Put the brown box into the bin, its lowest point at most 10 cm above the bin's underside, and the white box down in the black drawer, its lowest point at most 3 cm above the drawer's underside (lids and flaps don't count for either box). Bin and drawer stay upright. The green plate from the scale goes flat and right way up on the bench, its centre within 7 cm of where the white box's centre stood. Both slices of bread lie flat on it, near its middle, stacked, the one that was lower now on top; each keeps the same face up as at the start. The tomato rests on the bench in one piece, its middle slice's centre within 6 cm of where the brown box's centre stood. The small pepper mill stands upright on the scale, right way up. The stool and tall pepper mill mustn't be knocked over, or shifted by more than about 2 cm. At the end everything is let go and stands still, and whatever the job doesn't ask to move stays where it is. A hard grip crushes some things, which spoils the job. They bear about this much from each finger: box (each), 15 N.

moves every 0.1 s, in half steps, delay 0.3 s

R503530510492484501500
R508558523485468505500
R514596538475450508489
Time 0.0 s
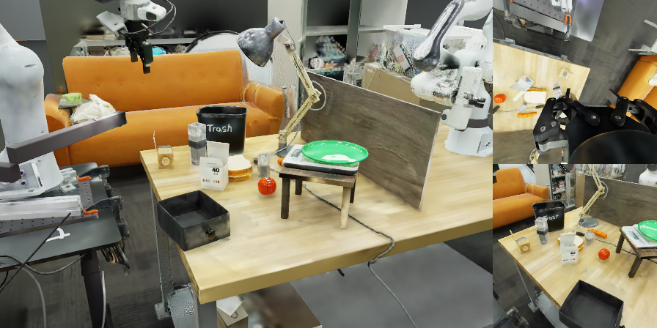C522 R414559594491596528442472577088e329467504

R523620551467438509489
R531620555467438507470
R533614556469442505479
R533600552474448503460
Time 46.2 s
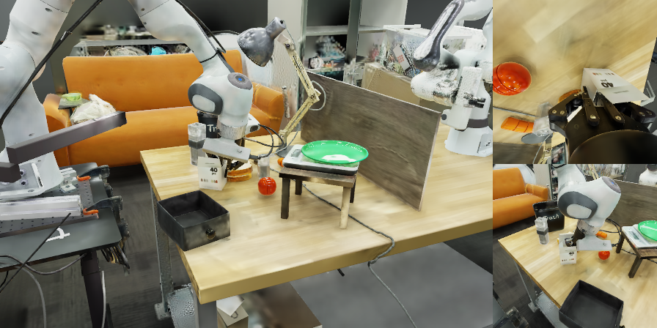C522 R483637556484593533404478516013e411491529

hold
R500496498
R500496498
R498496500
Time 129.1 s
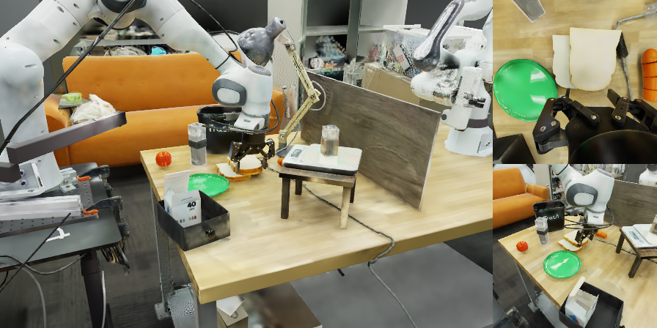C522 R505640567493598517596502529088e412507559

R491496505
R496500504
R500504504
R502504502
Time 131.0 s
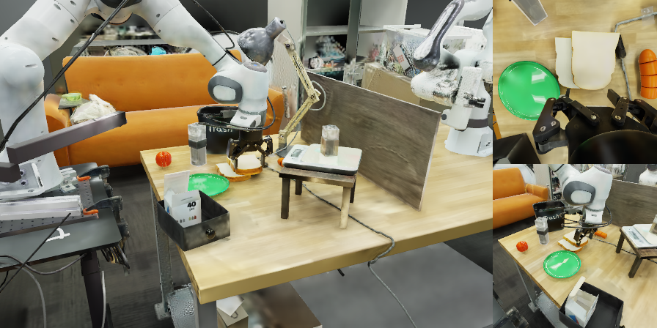C522 R503637567495598517596500528088e410504559

R500504500
hold
hold
hold
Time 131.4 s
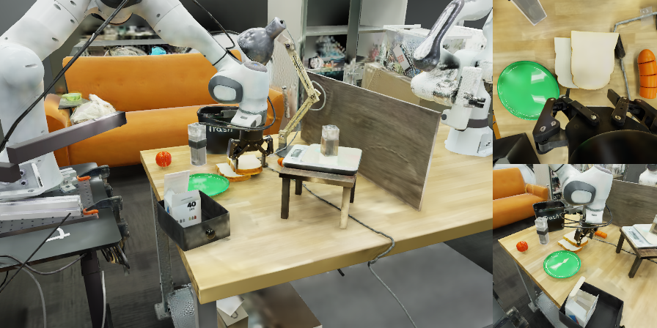C522 R504637567495598517596500528088e410504559

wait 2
R504510500500498500500
R510520501500494500500
R510520501500494500500
R508524503500494500500
R506524503500494500500
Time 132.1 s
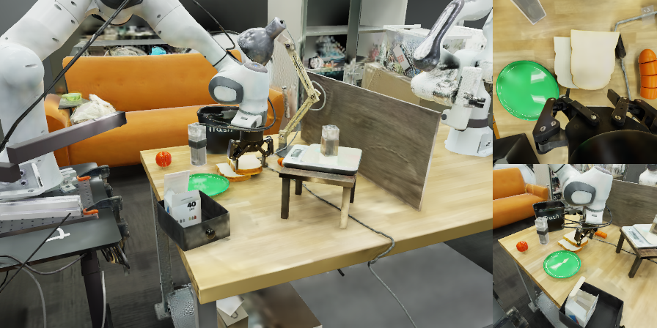C522 R504638567495598517596500528088e410505559

R504522504500494500500
R501516508
R501512512
R501506510
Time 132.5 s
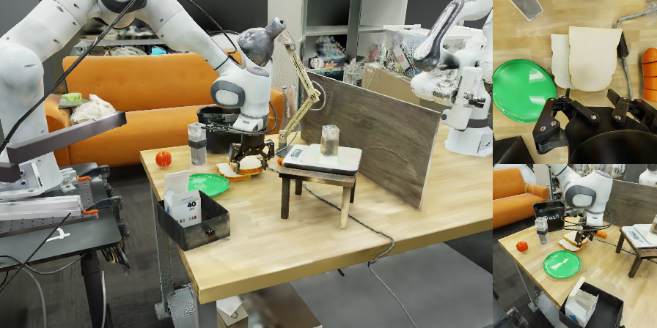C522 R505641568494599516596501529088e412507559

R499504512
R499502514
R499500510
R499500508
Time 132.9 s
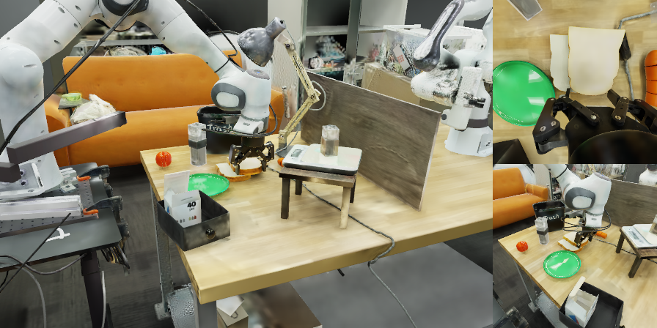C522 R504643569494598516595501530088e412509560

hold
hold
hold
R498500504
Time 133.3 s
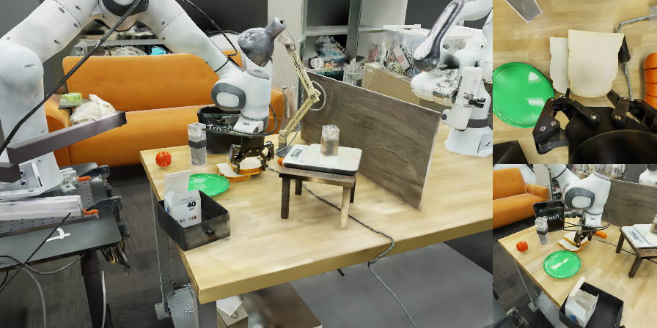C522 R504643571494598517595501531088e412509560

R497500506
R498500504
hold
R498502498500500498467
R498502496500500498467
R498502498500500500470
R496502498500500500476
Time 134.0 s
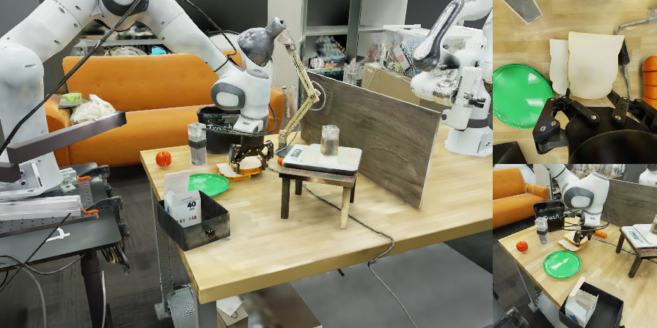C522 R504643572494598517595500531087e412509560

R496502498500500500476
R496502498500500500476
hold
hold
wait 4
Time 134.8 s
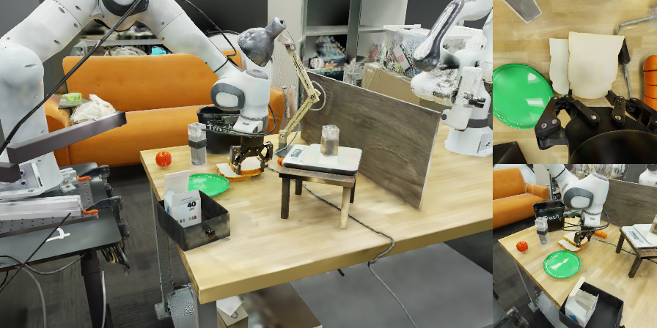C522 R504643571494599516595500531079e412509560

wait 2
R493472493
R487446489
R465446468
R444450454
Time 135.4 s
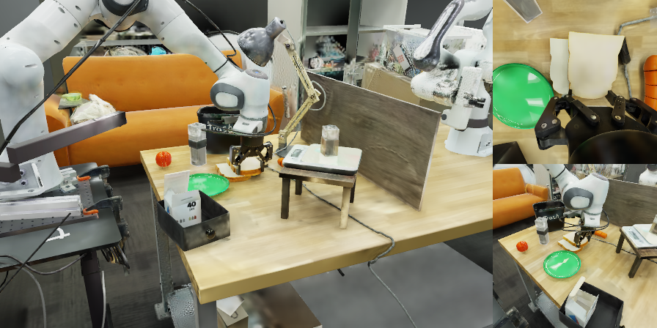C522 R504643571495599516595500531079e412508561

R427460442
R420470438
R418476437
R418478439
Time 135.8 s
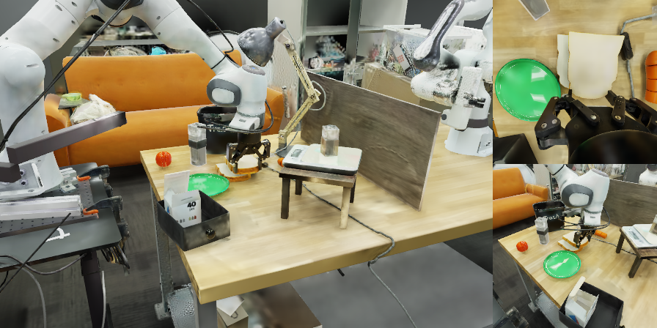C522 R501640566495599515595501531079e409504560

R440476462
R442476462
R444476460
R437476449
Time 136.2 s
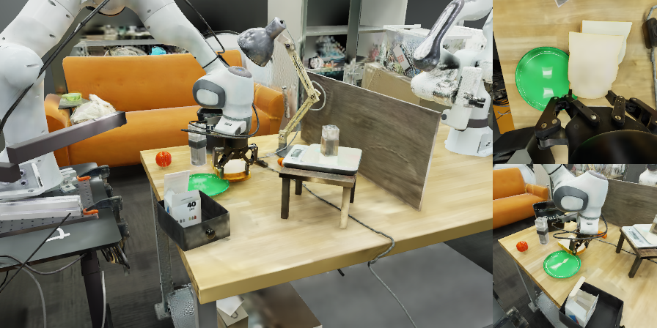C522 R489640555493599514595502531079e406497557

R451476463504500496490
R452476461506500497490
R455476463506500497490
R458478462506502497490
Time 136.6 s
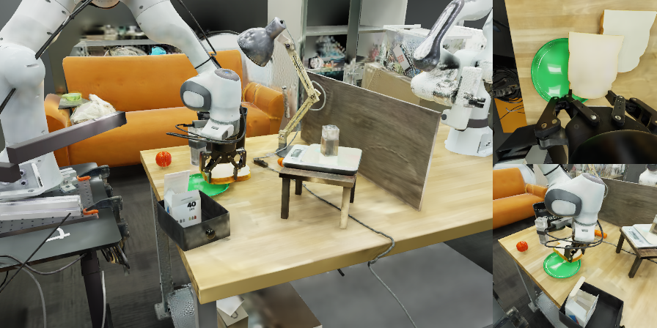C522 R480640547493599514595502532079e404493554

R463478466506502497490
R474486477506502497490
R485492488506500497490
R494496495506500497490
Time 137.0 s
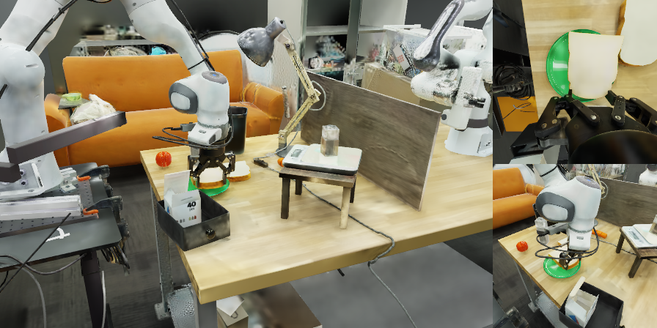C522 R472641540493599514595502532079e402489552

R502498500507500495490
R508496505507500495490
R511500507505500494490
R515502508504502496490
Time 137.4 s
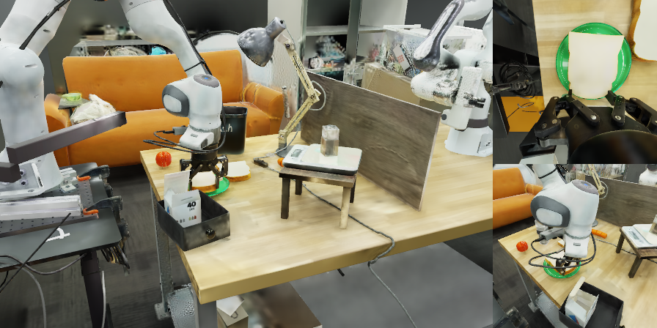C522 R467642536493599514595503532079e401488550

R517506510
R517508508
R519506506
R521504506
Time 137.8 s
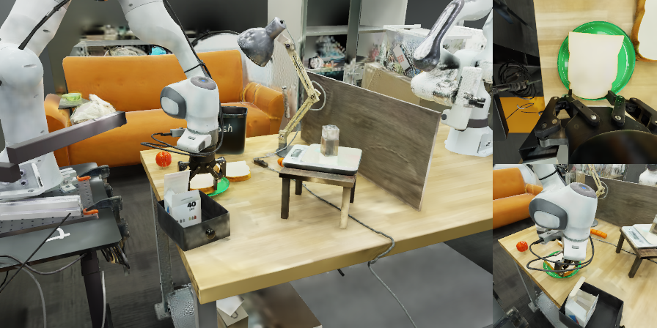C522 R466643536493599515595502532079e402488550

R521502506
R521502506
R521502506
R521500506
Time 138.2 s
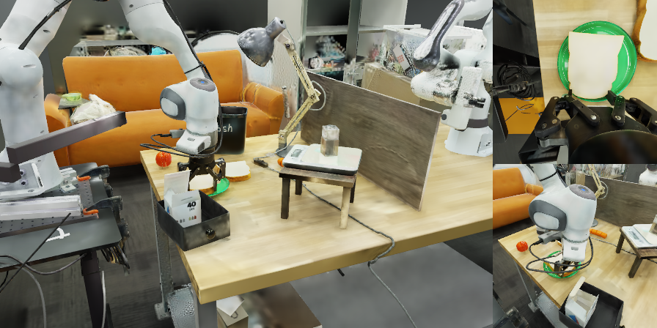C522 R466644536493599515595502531079e402489550

R520500504502500496514
R516500502502500498510
R510500501500500498510
R506500501
hold
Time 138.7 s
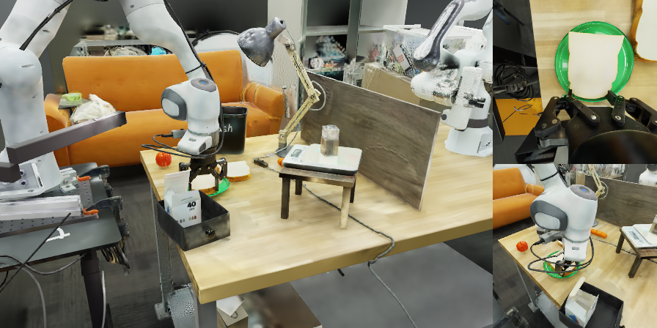C522 R468644536494599516595500531083e403489549

hold
hold
hold
hold
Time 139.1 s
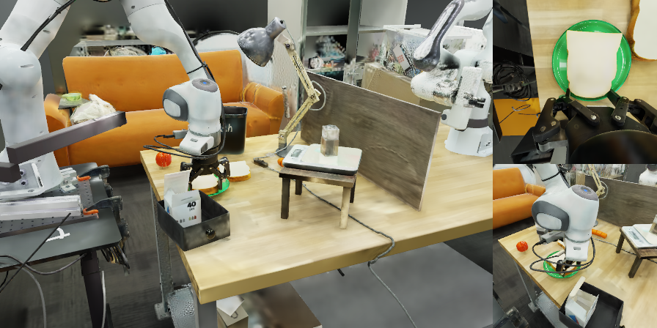C522 R469644536495599516595500531088e404489549

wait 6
R501500492
R502500484
R505482474
R508464465
R512444477500500500489
R513426495500498502489
R510436521502498504470
R504454537502500504478
R506474557498500504469
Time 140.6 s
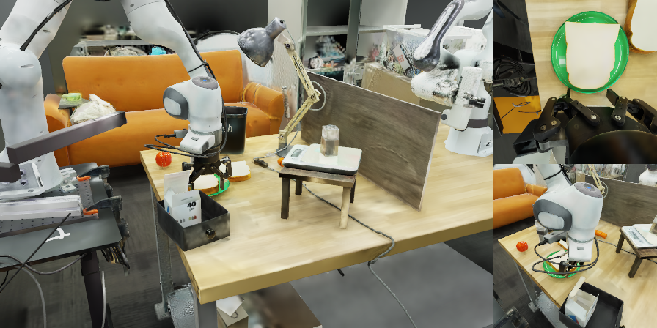C522 R472642532497599514595499530081e403488548

R513486570493502505480
R524492581491502505490
R522494559492502503500
R527500555492502503500
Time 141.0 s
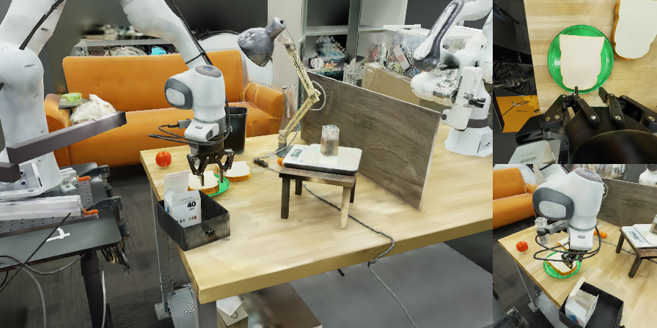C522 R474636538498599514595497531049e399485549

R529504553490502503500
R536506562488504503500
R531506551487502505500
R533508556487502505500
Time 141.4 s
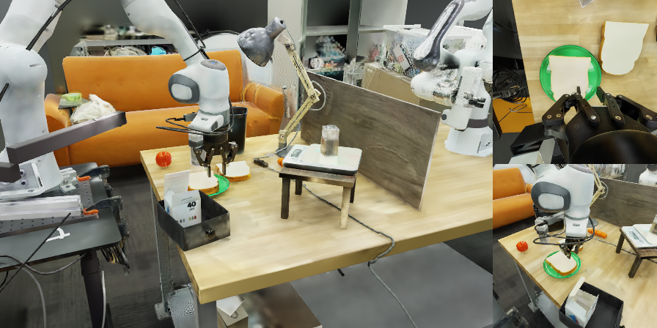C522 R478634550499599513595497531044e397486554

R534508558485502505500
R538506566485504505500
R531506551487502505500
R531512551487502505500
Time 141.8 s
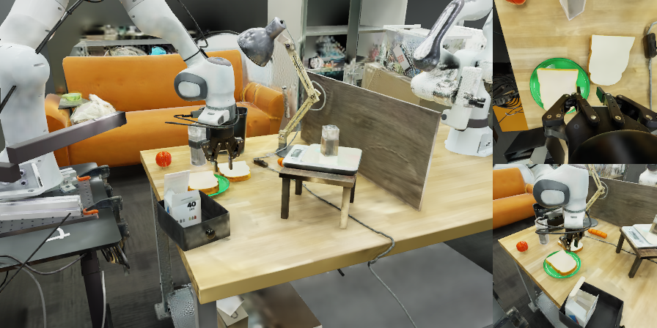C522 R483634561501600509595496530044e397490559

R530516545487502505500
R528516541487502505500
R525516535487502505500
R516524518489502505500
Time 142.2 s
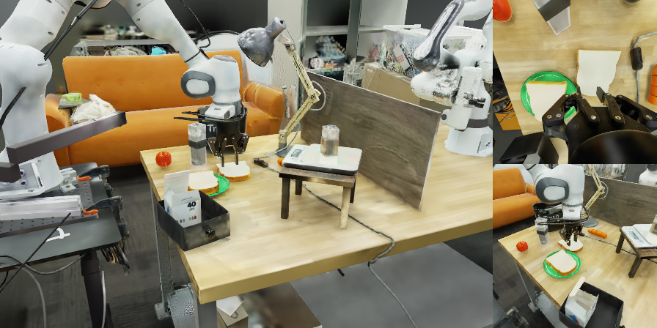C522 R487635572502600506595496530044e397494565

R508530501491502507500
R503534488491502507500
R501532486493502507500
R501524490495502508500
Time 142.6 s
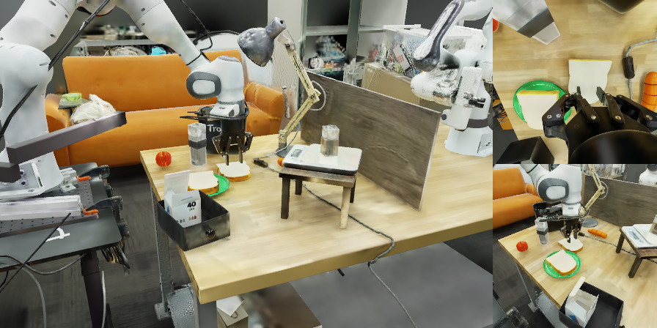C522 R491637579503600503595496530044e397498569

R501520492497502506500
R501520494497502506500
R500522496499504506500
R502522496499504506500
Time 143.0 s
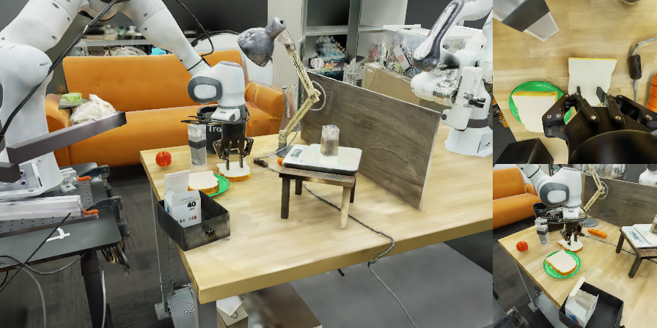C522 R491641578503600501595497530044e398502571

R502520498499504506500
R502514498
R500512500
R500510500
